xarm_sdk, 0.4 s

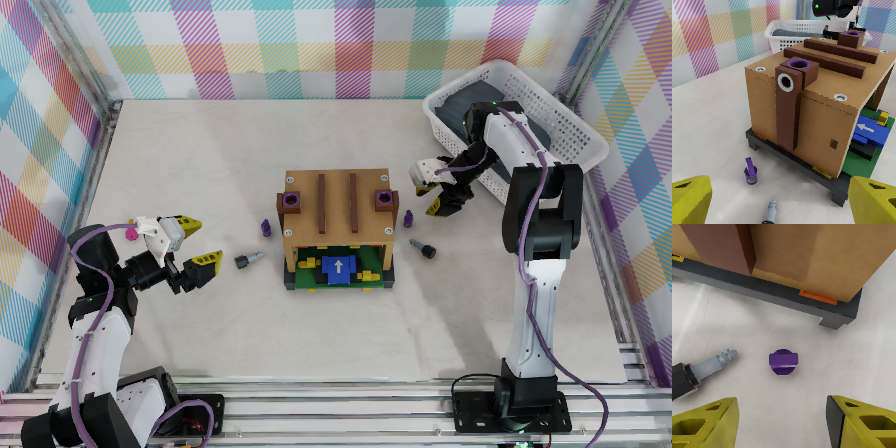R 405 -187 79, -17 59 -79, 95 31 3, 43. L 260 226 189, 59 -78 -20, -80 -60 1, 69. Camera -159 -6 967, 50 1 -87, -1 -100 -1
right.set_servo_cartesian([404.8, -186.7, 78.7, 178.1, -38.1, 109.4])
right.set_gripper_position(395)
left.set_servo_cartesian([259.8, 226.3, 189.2, 177.3, -78.3, -50.3])
left.set_gripper_position(630)

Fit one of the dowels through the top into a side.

right.set_servo_cartesian([403.8, -184.7, 79.5, 178.4, -39.0, 109.3])
left.set_servo_cartesian([259.2, 226.1, 191.4, 177.6, -78.3, -50.7])
left.set_gripper_position(634)
